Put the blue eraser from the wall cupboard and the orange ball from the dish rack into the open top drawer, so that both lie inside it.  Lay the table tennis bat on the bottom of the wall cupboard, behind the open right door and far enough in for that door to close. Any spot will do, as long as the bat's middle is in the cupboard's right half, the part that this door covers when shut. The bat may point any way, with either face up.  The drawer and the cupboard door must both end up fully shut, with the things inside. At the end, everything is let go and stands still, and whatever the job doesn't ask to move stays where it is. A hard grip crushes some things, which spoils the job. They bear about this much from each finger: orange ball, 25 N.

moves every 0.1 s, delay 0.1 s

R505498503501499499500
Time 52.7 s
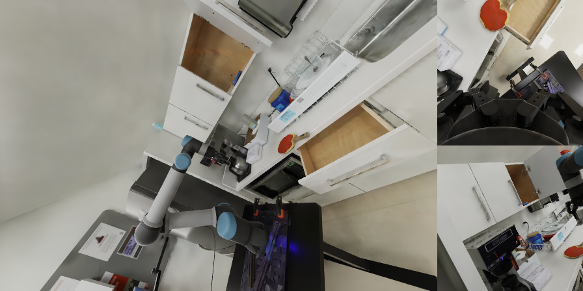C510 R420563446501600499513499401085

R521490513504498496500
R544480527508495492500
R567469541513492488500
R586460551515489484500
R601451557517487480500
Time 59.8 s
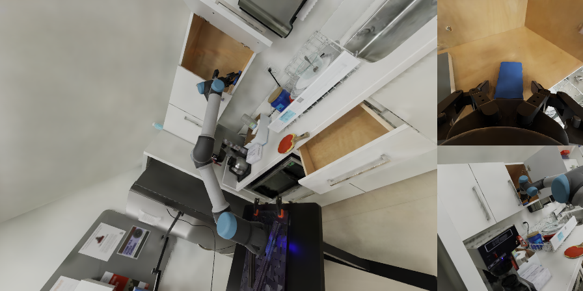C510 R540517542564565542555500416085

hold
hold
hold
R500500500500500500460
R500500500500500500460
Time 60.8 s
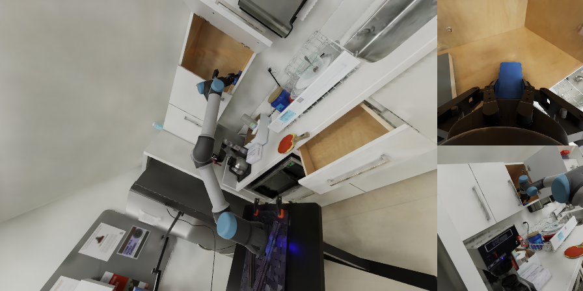C510 R540517542564564542555500416046

R500500500500500500460
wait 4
R496489483
R491477466
R487468453
R487467453
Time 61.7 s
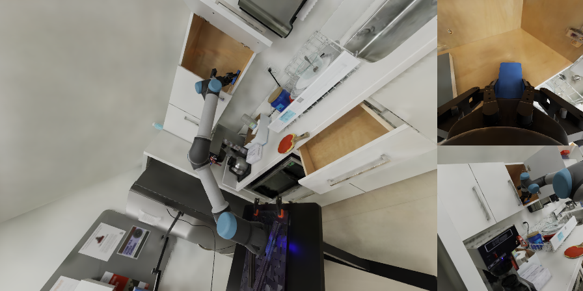C510 R538510533564565542555500416045

R488468453
R488468453
R492480470
R496492487
hold
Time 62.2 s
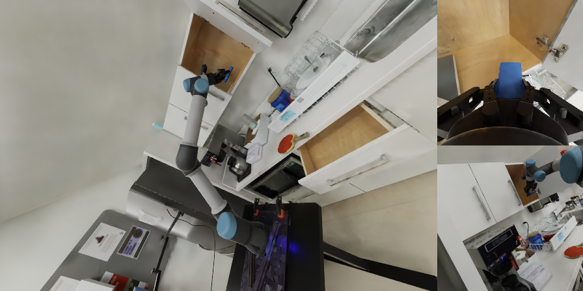C510 R534499517564564542555500416045

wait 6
R501502498
R505510494498499501490
R509521487495497501490
R514534479492495502490
R518548471490493504490
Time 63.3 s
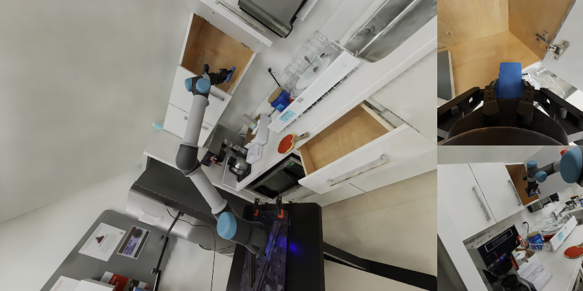C510 R537506513562567540557496418045

R520557463489491505490
R519565456489489506490
R517574449488488507490
R514578443489487508490
R510582438489485508490
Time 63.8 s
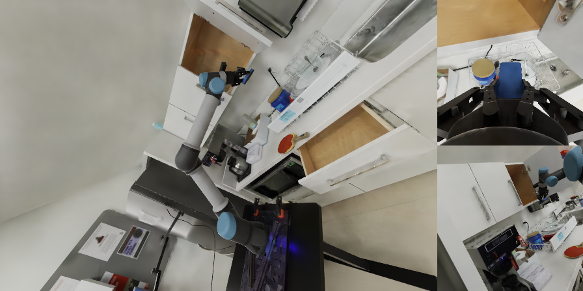C510 R545532496551578537569489429045

R503585434491484508490
R496586432492483508490
R489586431495482509490
R482583431497482509490
R474581433500482508490
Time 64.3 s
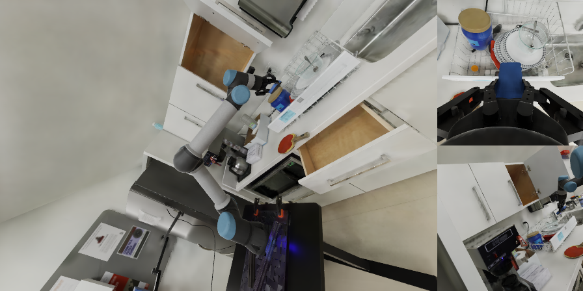C510 R545575463527588538588492454045

R467577436502483507490
R462571441504483506490
R459565446505484504490
R456559452507486503490
R454553459508487502490
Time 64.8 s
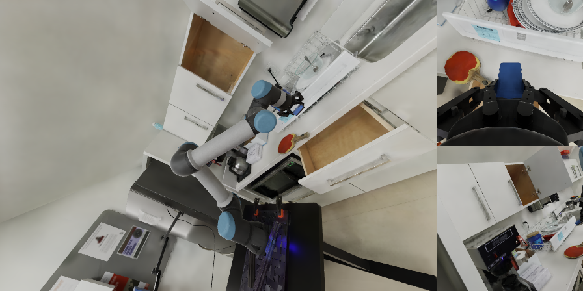C510 R528607437509588547598502478045

R454545465509489501490
R456539471509490500490
R459532476509492499490
R463527481508493498490
R468521485508495498490
